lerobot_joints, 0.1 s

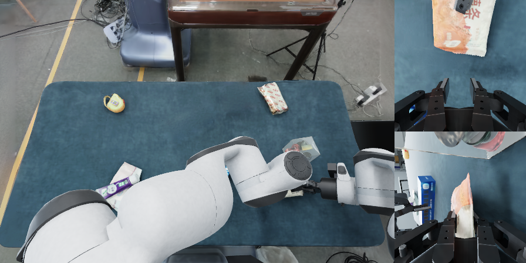R joints -34 26 -11 -135 54 110 -119, 359 -394 37, 21 80 -56, -15 -54 -83, 17. L joints -30 34 -28 -109 23 138 -33, 352 -269 67, 0 0 -100, -99 -13 0, 32. Camera 240 -35 874, 39 -2 -92, -3 -100 0
{"right_j1.pos": -34.2, "right_j2.pos": 25.9, "right_j3.pos": -10.7, "right_j4.pos": -135.0, "right_j5.pos": 54.4, "right_j6.pos": 109.9, "right_j7.pos": -118.9, "right_grip.pos": 20, "left_j1.pos": -29.8, "left_j2.pos": 34.3, "left_j3.pos": -27.6, "left_j4.pos": -109.1, "left_j5.pos": 23.4, "left_j6.pos": 137.8, "left_j7.pos": -33.4, "left_grip.pos": 38}

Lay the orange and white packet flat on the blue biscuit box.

{"right_j1.pos": -34.1, "right_j2.pos": 24.4, "right_j3.pos": -10.9, "right_j4.pos": -135.5, "right_j5.pos": 53.8, "right_j6.pos": 109.5, "right_j7.pos": -118.1, "right_grip.pos": 0, "left_j1.pos": -27.0, "left_j2.pos": 28.9, "left_j3.pos": -29.5, "left_j4.pos": -113.1, "left_j5.pos": 20.6, "left_j6.pos": 136.5, "left_j7.pos": -30.9, "left_grip.pos": 37}
